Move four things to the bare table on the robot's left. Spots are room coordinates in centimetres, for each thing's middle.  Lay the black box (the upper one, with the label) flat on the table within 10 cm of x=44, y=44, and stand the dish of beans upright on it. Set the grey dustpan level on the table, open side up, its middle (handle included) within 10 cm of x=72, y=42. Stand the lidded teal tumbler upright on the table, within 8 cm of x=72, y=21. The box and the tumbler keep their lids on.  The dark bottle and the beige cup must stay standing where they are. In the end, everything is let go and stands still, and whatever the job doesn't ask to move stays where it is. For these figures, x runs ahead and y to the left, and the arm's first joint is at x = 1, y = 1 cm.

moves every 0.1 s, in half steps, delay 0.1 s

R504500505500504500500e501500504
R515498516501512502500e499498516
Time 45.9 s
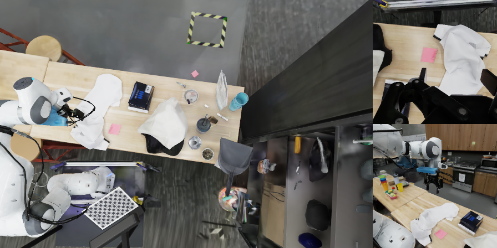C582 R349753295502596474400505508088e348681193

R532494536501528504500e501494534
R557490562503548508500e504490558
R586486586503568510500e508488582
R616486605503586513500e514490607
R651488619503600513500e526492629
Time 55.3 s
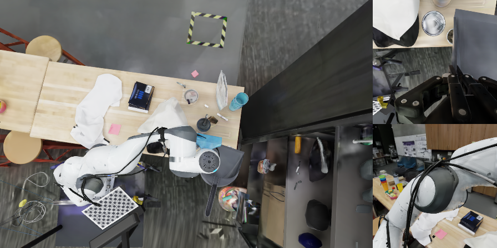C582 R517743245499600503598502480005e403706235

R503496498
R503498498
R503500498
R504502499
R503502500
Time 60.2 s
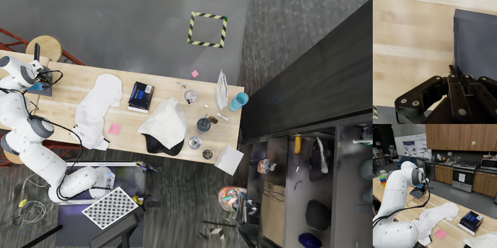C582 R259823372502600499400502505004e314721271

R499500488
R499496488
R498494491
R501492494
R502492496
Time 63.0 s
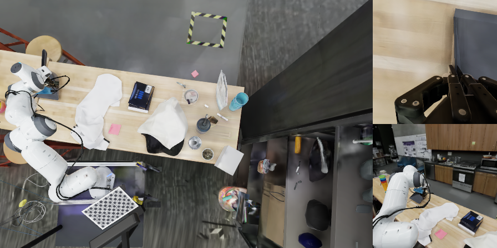C582 R260839370501600499400501504005e313726274

R494508509500500500524
R496508508500500500515
R496508508500500500506
R496508508
R496510508
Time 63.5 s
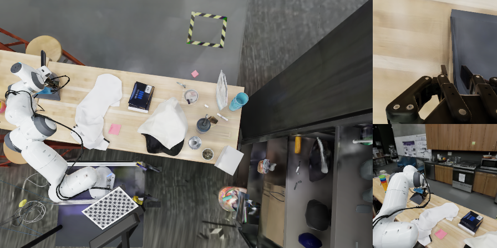C582 R260839370501600499400501504030e313726274

R496508505
R498508504
hold
hold
hold
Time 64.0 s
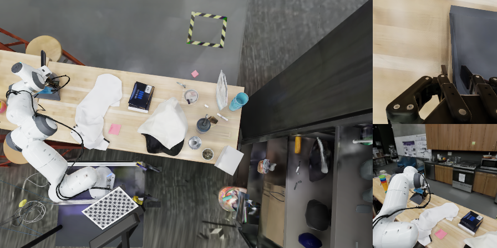C582 R259840371500600499400500504030e313728275

R502458496
R502418496
R506384491
R511360482
R517354469
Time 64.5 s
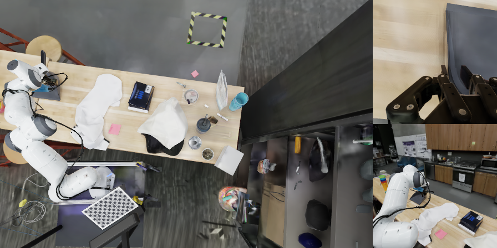C582 R258832373500600500400500504030e313725274

R521358461
R525364453
R528372448
R530374444498500497540
R530376444498500497540
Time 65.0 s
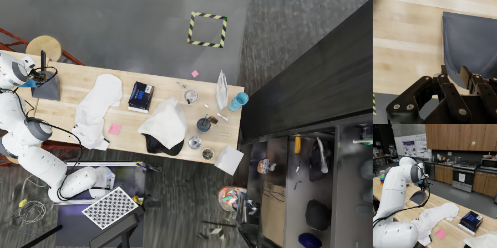C582 R259806371500600500400500504031e317714268

R525412451498500497540
R521450459499500498540
R517484467499500498538
R514504472498500497530
R512508476498500497521
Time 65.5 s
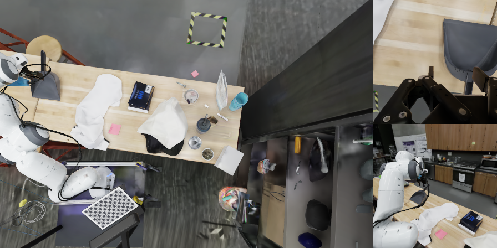C582 R261792367500600500400500504071e320706262

R511504479499500498513
R508500481499500498505
R506496485
R504496492
R502498496
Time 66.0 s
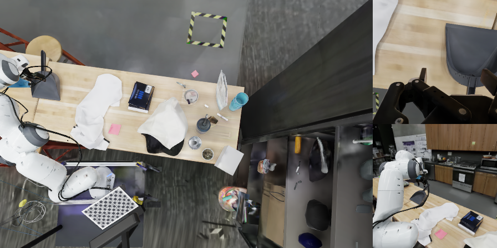C582 R262793365501600498400501503088e320705261

hold
R501504504
R499504506
R499504506
R499502506
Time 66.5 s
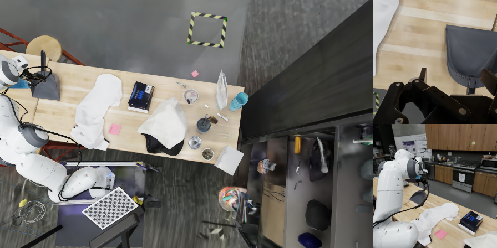C582 R263792364501600498400501503088e321704261

R499502506
R499502506
R499502506
R499502506
R506502508500502500500e501502504
R525504516498508501500e508504507
R556506530497516502500e518504514
R593508542494528505500e534506522
R631512553489540508500e549506528
R665514558487550513500e564508534
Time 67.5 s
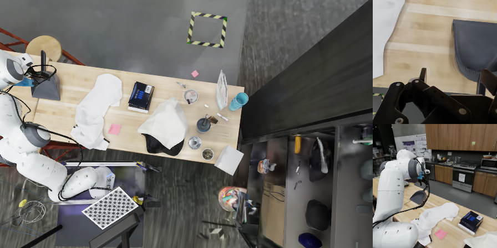C582 R272793369501600499401502510088e324704262

R694516556482558516500e575508536
R720516548480566520500e590510535
R743514538480572523500e600510532
R762512526479580526500e611510526
R778510512479584529500e620512519
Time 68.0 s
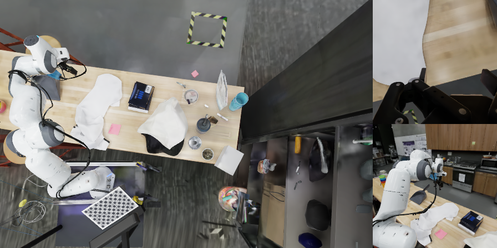C582 R315796381492599493412497547088e339705267

R792508493479588531500e628512510
R800506475481592535500e636514500
R700500478486566528500e597512499
R703496466489568528500e598514490
R714492450491576532500e605514480
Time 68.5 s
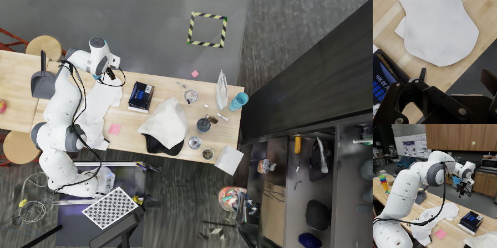C582 R375798378474596493448492585088e363706268

R756490423491588537500e623516464
R695490436494566532500e598514470
R714486414498570534500e604516458
R718482396500576536500e606516447
R743478367502586539500e614518428
